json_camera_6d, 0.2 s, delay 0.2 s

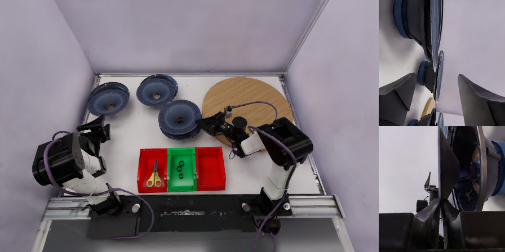R 43 -19 858, -79 -47 40, 9 54 83, 2. L -391 -19 869, -20 -75 62, -1 -63 -77, 58. Camera 856, 0 -51 -86
{"right": {"position": [0.043, -0.019, 0.858], "rotation": [0.612, -0.692, 0.384, 0.092, 0.544, 0.834], "gripper": 0.002}, "left": {"position": [-0.391, -0.019, 0.869], "rotation": [-0.979, 0.165, -0.118, -0.014, -0.635, -0.772], "gripper": 0.058}}

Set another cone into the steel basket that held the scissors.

{"right": {"position": [0.044, -0.016, 0.861], "rotation": [0.613, -0.690, 0.385, 0.093, 0.547, 0.832], "gripper": 0.000}, "left": {"position": [-0.391, -0.019, 0.868], "rotation": [-0.979, 0.165, -0.119, -0.012, -0.632, -0.775], "gripper": 0.058}}
